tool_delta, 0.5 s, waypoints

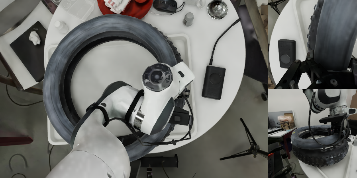R 60 869 60, 15 99 -6, -98 16 13, 58. Camera 1045, -9 99 9, 100 9 0

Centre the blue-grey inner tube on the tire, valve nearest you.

R530499492499500516460
